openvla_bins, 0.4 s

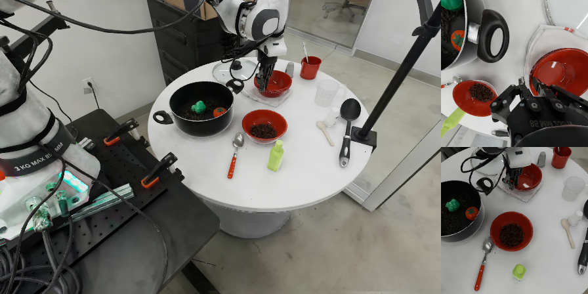R 178 -247 915, 2 67 74, 56 -62 55, 28. Camera 614, -4 -66 -75

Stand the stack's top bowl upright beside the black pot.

128 128 128 129 128 128 1
